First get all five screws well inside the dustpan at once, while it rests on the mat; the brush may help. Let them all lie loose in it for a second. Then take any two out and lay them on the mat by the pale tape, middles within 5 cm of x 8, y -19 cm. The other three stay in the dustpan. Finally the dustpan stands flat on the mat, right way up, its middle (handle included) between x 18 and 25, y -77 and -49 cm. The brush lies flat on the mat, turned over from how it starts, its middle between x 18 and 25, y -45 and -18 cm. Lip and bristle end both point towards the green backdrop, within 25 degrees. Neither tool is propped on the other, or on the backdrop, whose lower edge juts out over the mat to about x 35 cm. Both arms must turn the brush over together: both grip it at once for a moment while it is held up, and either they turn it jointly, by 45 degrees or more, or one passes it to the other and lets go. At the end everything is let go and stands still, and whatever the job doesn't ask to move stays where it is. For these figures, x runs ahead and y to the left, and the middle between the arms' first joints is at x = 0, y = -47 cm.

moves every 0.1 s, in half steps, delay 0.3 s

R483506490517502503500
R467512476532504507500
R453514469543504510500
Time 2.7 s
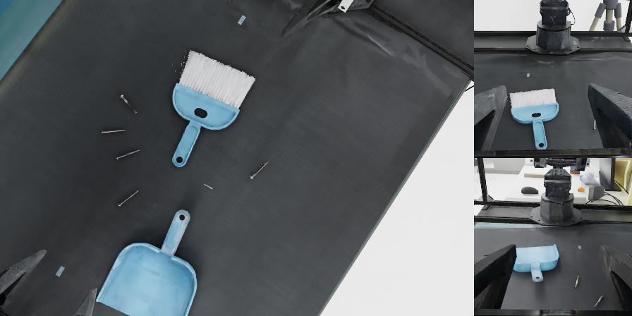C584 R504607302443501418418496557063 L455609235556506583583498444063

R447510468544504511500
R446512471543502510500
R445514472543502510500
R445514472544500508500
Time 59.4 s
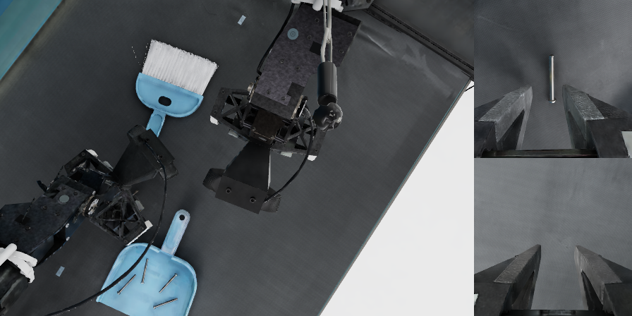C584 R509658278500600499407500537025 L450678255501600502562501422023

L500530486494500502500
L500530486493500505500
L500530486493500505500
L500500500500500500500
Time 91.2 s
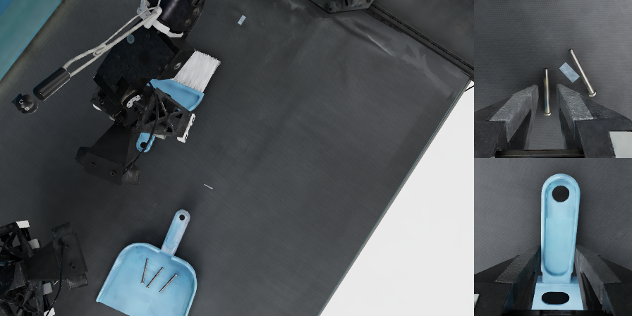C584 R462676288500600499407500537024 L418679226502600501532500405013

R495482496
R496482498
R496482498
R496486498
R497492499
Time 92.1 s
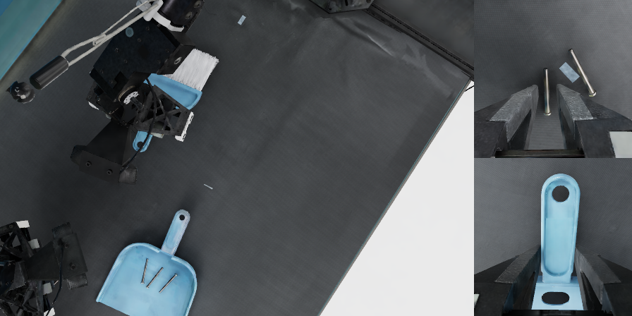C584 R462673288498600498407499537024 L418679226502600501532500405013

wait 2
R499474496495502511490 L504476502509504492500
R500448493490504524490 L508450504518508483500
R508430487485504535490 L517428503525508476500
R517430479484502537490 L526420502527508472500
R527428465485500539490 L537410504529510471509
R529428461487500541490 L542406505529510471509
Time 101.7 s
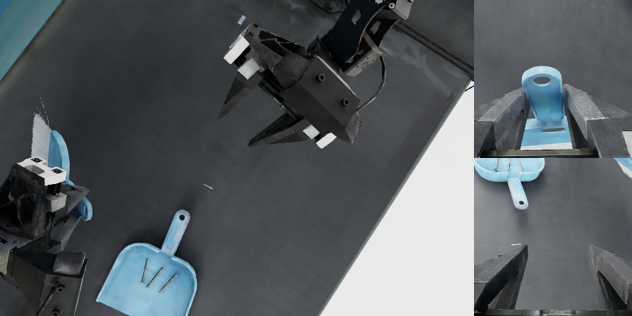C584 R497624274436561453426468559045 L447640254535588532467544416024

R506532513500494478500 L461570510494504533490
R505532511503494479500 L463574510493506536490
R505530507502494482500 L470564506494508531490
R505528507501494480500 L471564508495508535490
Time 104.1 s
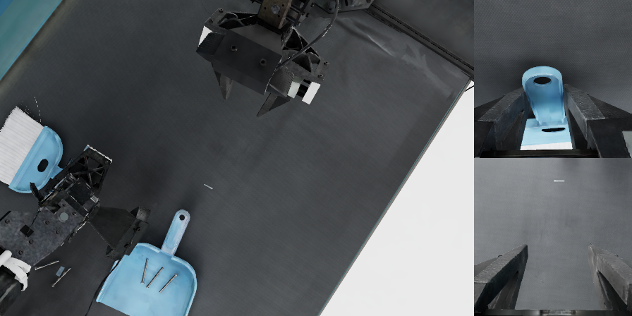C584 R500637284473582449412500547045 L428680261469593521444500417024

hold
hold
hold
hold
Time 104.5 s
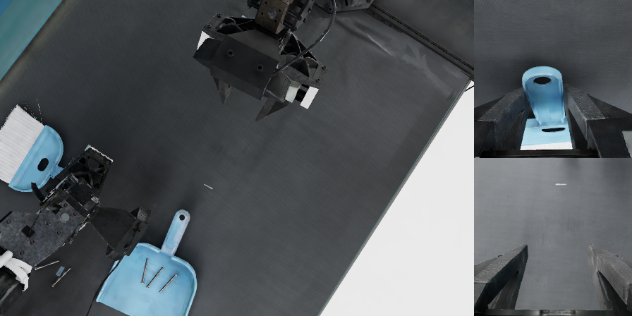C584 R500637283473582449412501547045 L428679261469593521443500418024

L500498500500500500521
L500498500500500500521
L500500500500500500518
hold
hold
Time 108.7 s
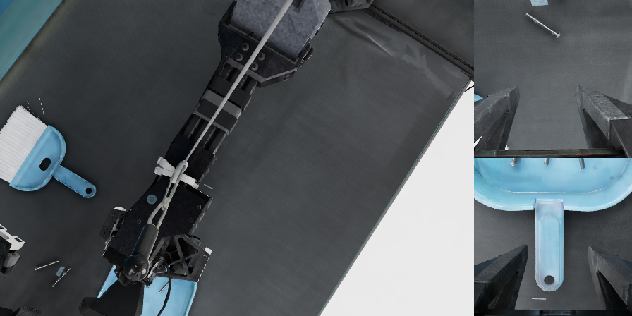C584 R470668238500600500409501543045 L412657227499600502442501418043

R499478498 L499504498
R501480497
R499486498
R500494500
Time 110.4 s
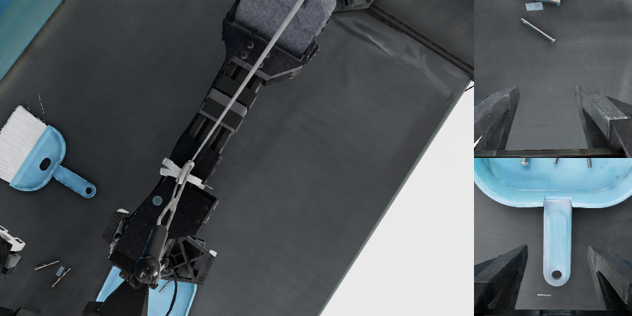C584 R471667237499600499409500542045 L412658226499600500443499418043

R501546504503502498500
R501538504
R502536506
R500532507503502498460
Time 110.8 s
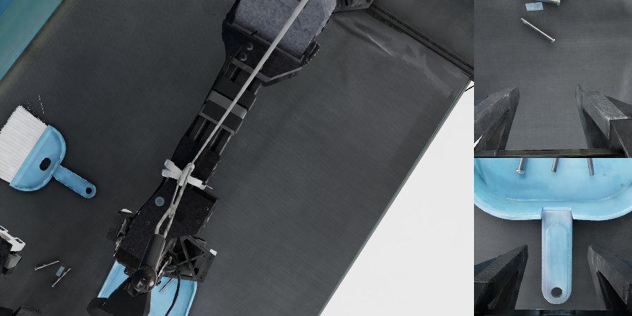C584 R471672237499600498410500543045 L412658226499600500443499418043

R500530507503502498460
R502524506503500498468
R501520504503500498477
R501520504503500498477
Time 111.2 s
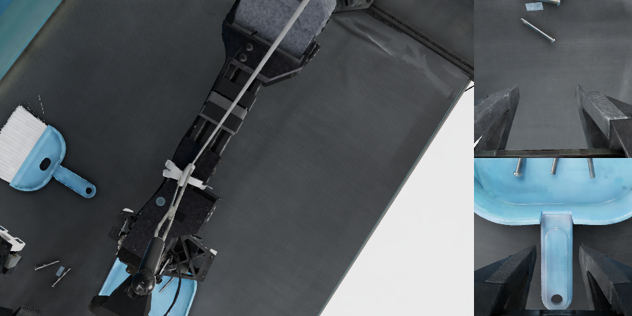C584 R471673237499600498410500543028 L412658226499600500443499418043

R501522504503500498477
R501510504
R501500504
R501480504
R499460503
R496466498
R495474496
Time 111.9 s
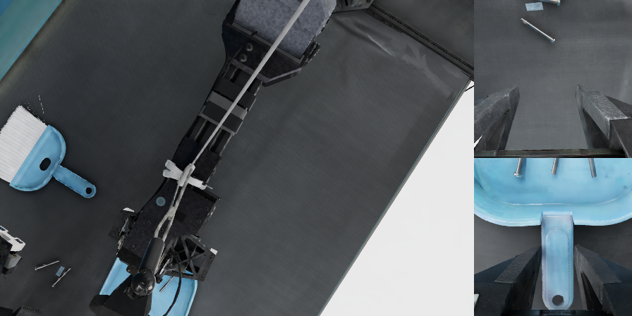C584 R471673238499600499410500544024 L412658226499600500443499418043

R494486495
R495490496
R495490496
R495492496
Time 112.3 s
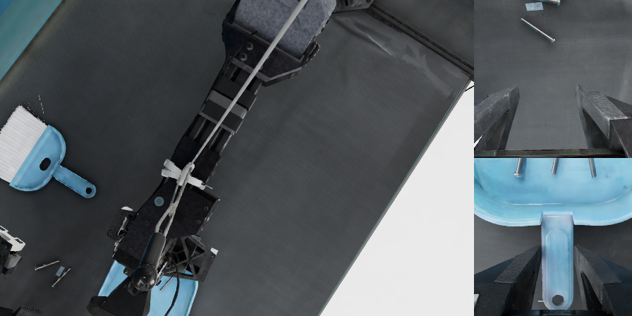C584 R472670238500600500410500543024 L412658226499600500443499418043

R496492498
R496496501
R496498501
R496498501
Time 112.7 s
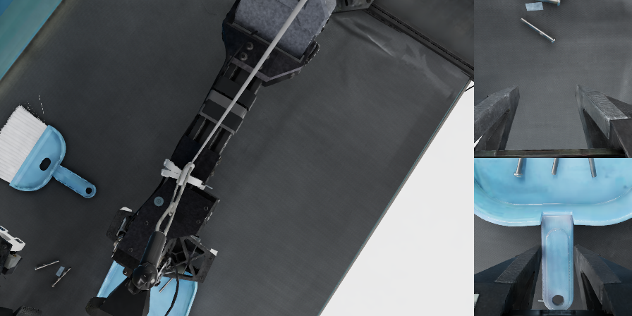C584 R471669238500600500410500543024 L412658226499600500443499418043

hold
hold
hold
hold
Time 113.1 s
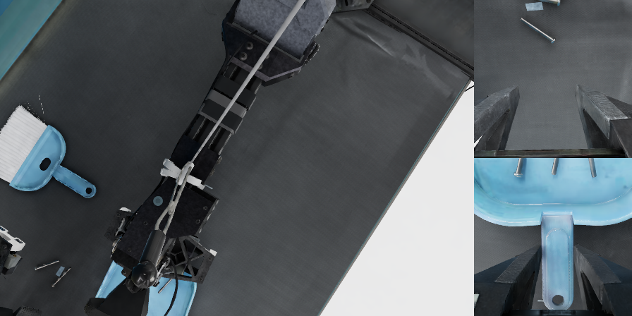C584 R471669238500600499410500544024 L412658226499600500443499418043

hold
R498498508502518499490
R496496512500534500490
R492494524500544500490
R489486534500546500490
R483478546498546501490
R481476554497546502490
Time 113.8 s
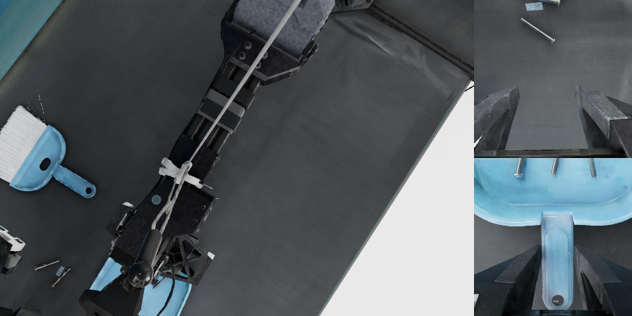C584 R471670239501600500416500555024 L412658226499600500443499418043

R478478563498546504490
R478480571498546504490
R478484578498546501490
R478490581498546501490
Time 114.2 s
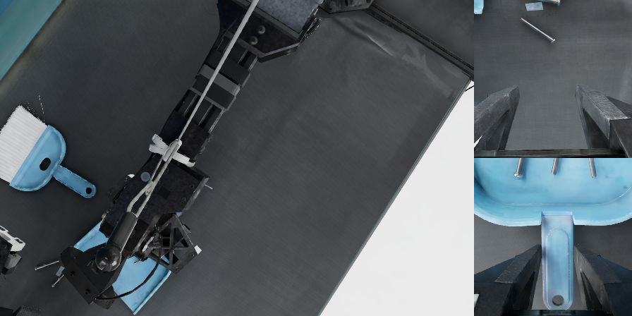C584 R468670247501600500436500577024 L412658226499600500443499418043

R485492559500530500490
R485494559498528501490
R488496564501532502490
R488496554501528502490
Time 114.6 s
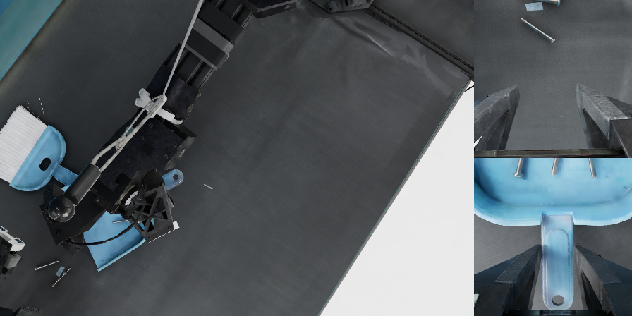C584 R464669260501600500459501591024 L412658226499600500443499418043

R482496563501530502490
R482498570501534502490
R486496561498528501490
R482500566500532500490
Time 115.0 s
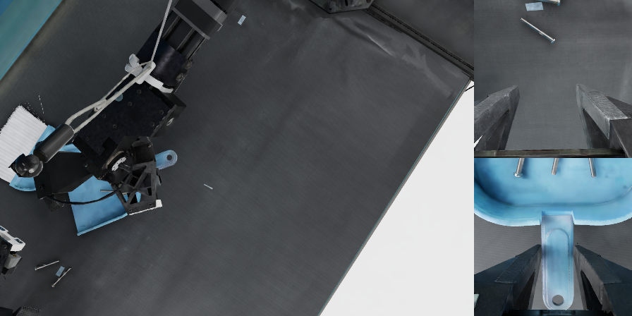C584 R461669269501600499477501597024 L412658226499600500443499418043

R484504572500536500490
R491504557501528502490
R489504558501530502490
R488508561501536502490
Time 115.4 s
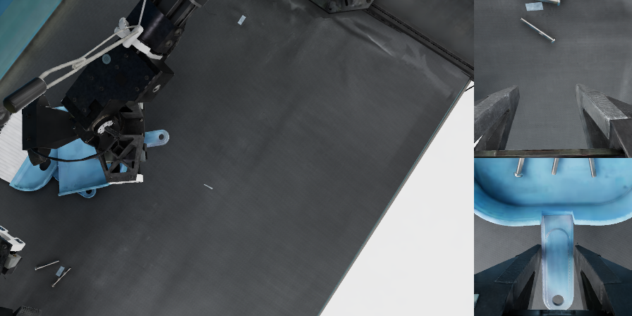C584 R457669280500600499497501600024 L412658226499600500443499418043

R492506549502526499490
R491508550502528499490
R493510546502532499490
R497510538500528500490
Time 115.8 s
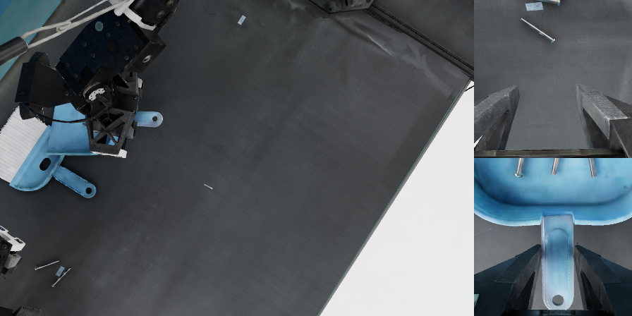C584 R454670290500600499517501599024 L412658226499600500443499418043

R496512537501528502490
R499512530503526501490
R499512527502524499490
R503510522502518499490
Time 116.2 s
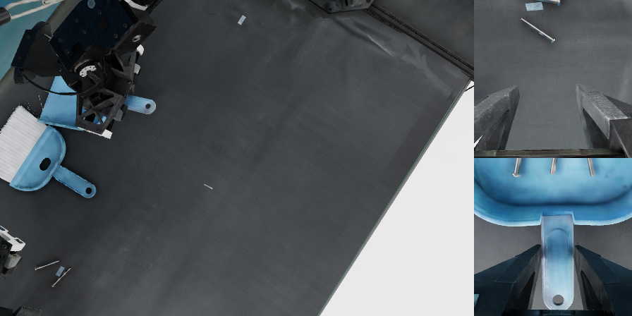C584 R451672297500600499535501594024 L412658226499600500443499418043

R504512519502516499490
R502514518502516499490
R504514517502516499490
R507518517502516499488
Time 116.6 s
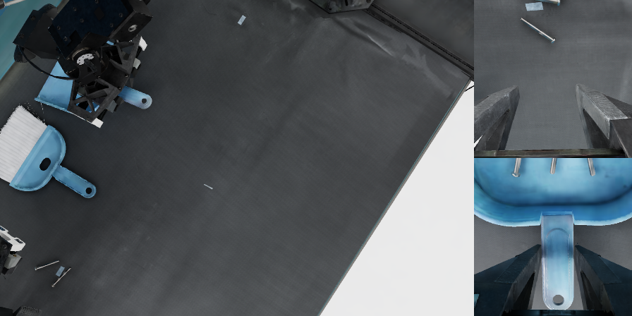C584 R450673300499600498548502588024 L412658226499600500443499418043

R509518513503512498500
R510514510503506498500
R508512509
R508512509
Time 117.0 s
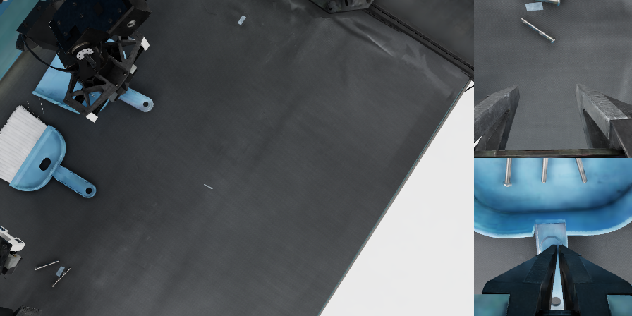C584 R449674302499600498556502583000 L412658226499600500443499418043

R508512509
R510512510
R508512509
R505508507
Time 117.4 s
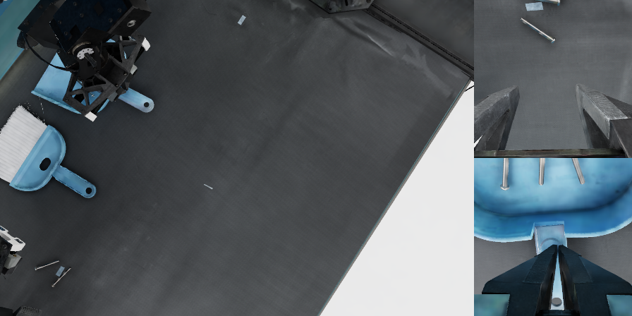C584 R449674302499600498557502582000 L412658226499600500443499418043

R502506503
R501504502
hold
hold
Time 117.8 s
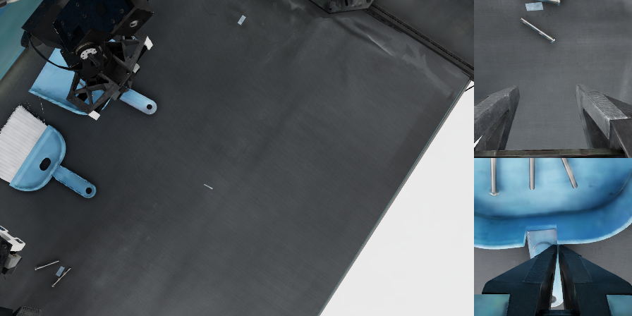C584 R450675303499600499557501582000 L412658226499600500443499418043

R502502499500500500540
R502504499500500500540
R500502500500500500534
R499502498500500500514
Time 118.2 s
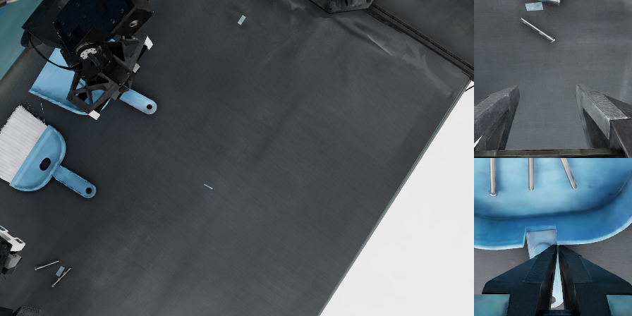C584 R450676303499600499557501582005 L412658226499600500443499418043

hold
hold
hold
hold
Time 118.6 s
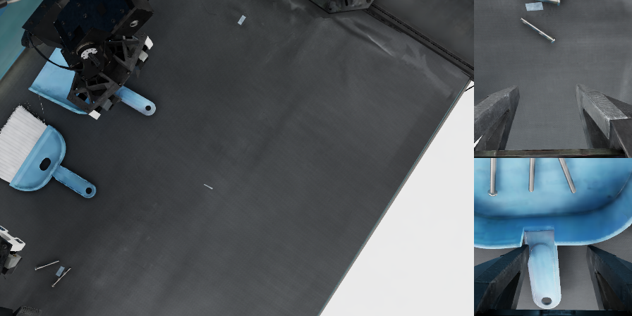C584 R450676303499600499558501582043 L412658226499600500443499418043

R504476499
R508450497
R524418493
R536394485
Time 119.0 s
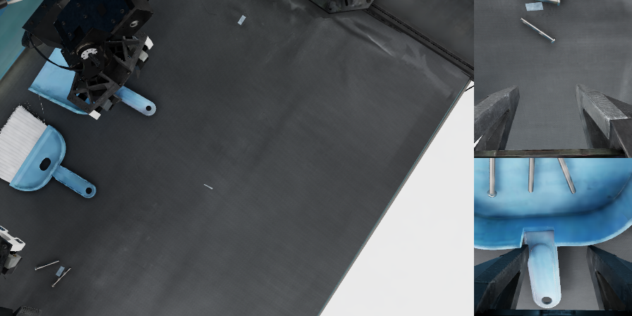C584 R451676303500600500558501582044 L412658226499600500443499418043

R560394478
R585406471
R586430470
R575450478
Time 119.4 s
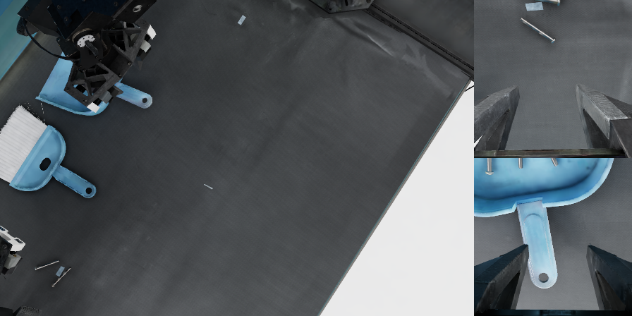C584 R455665304501600500559499581044 L412658226499600500443499418043

R562466484
R548474489
R532480490
R529484490
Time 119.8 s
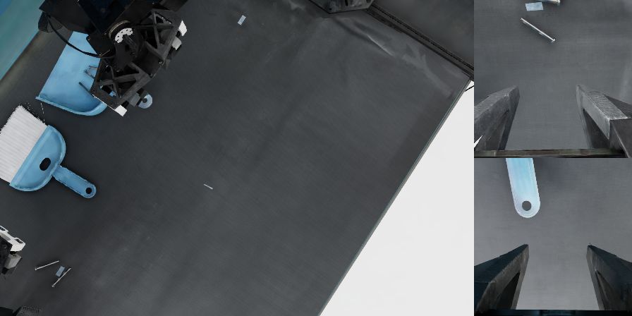C584 R468655300500600500558500581044 L412658226499600500443499418043

R528486491
R528486491
R528488491
R528488491
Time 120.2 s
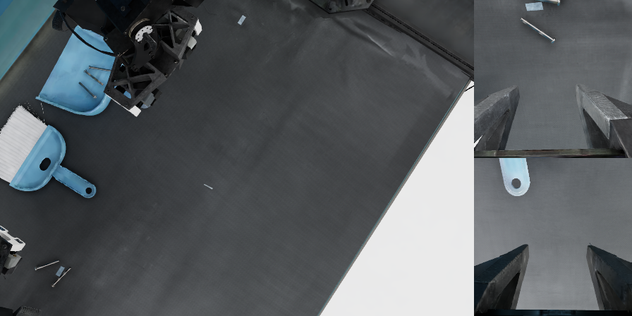C584 R472653299500600500559500581044 L412658226499600500443499418043

R525488490
R523488491
R519490492
R514492493
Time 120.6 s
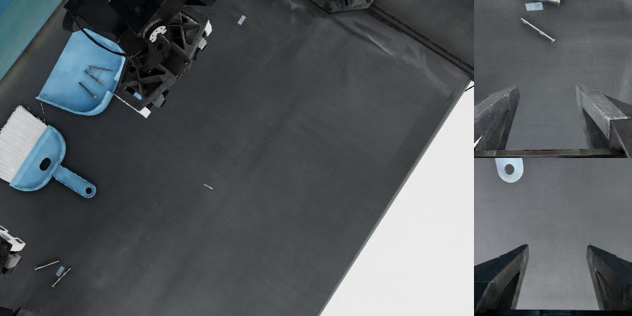C584 R476652299500600500559500581044 L412658226499600500443499418043

R510492493
R508494494
R508492494
R508492494
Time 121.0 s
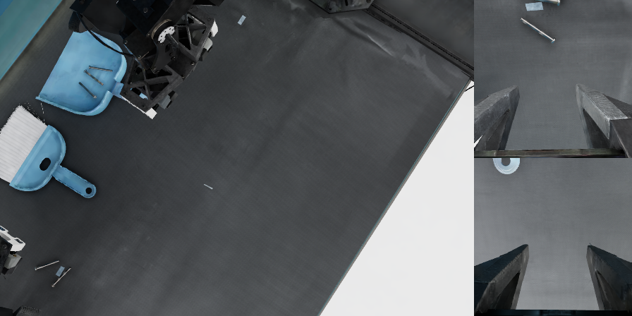C584 R477652298500600500558500581044 L412658226499600500443499418043

R508494494
R505498497
hold
hold
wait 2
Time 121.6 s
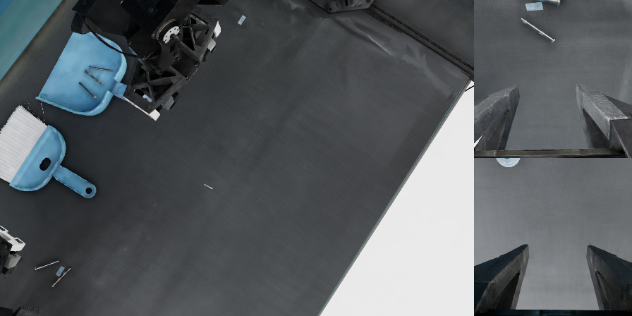C584 R478651298500600499558501582044 L412658226499600500443499418043

hold
hold
hold
hold
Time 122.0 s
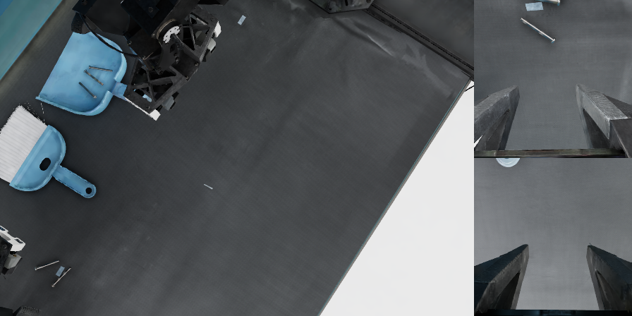C584 R479651298500600499558501582044 L412658226499600500443499418043

hold
hold
hold
hold
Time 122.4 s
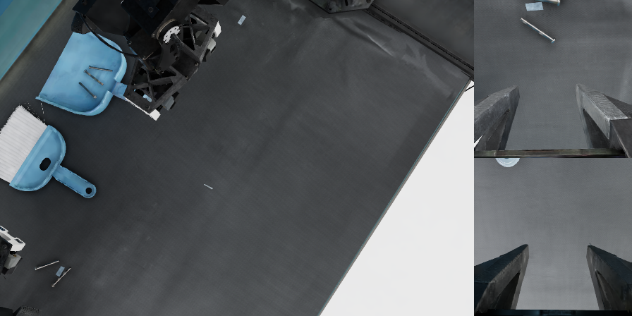C584 R479651298500600499558501582044 L412658226499600500443499418043

hold
hold
hold
hold
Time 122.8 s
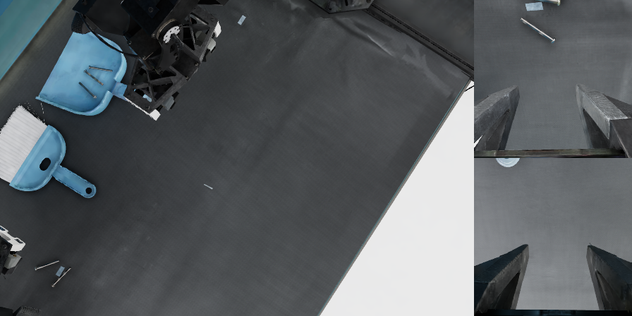C584 R479651298500600499558501582044 L412658226499600500443499418043

done
